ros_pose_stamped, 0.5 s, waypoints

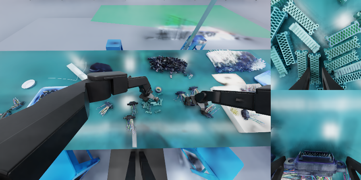R 437 -446 19, 1 -1 -100, 1 100 -1, 100. L 472 -77 18, -16 -20 -97, -78 63 0, 20. Base. Camera 219 25 628, 50 0 -87, 0 -100 0
right_pose: {position: {x: 0.4370, y: -0.4464, z: 0.0194}, orientation: {x: 0.007, y: 1.000, z: -0.003, w: 0.004}}
right_gripper: {position: 0.0995}
left_pose: {position: {x: 0.4720, y: -0.0769, z: 0.0184}, orientation: {x: 0.426, y: -0.896, z: 0.056, w: 0.116}}
left_gripper: {position: 0.0197}
base: {forward: 0.0000, left: 0.0000, turn_left: 0.000}

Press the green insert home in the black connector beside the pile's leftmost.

right_pose: {position: {x: 0.4404, y: -0.4463, z: 0.0184}, orientation: {x: 0.007, y: 1.000, z: -0.003, w: 0.006}}
right_gripper: {position: 0.0584}
left_pose: {position: {x: 0.4716, y: -0.0769, z: 0.0173}, orientation: {x: 0.425, y: -0.896, z: 0.054, w: 0.116}}
left_gripper: {position: 0.0000}
base: {forward: 0.0000, left: 0.0000, turn_left: 0.001}
